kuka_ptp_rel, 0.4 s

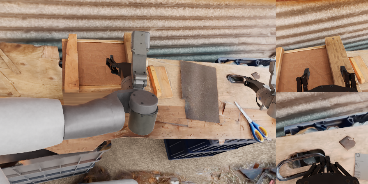R joints 41 67 -56 -57 77 19 0, 577 -624 42, 77 -22 -60, -20 -97 10, 4. L joints -114 27 106 -115 -141 -6 72, 508 30 267, 83 -7 -55, -6 -100 3, 72. Camera 144 201 871, 38 -29 -88, -10 -96 27

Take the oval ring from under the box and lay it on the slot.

R: PTP_REL {A1 3.98, A2 -5.74, A3 -1.56, A4 8.45, A5 -4.57, A6 0.11, A7 1.68}
R: GRIP(0.0)
L: PTP_REL {A1 -0.23, A2 18.46, A3 0.46, A4 -7.83, A5 7.04, A6 13.15, A7 -10.78}
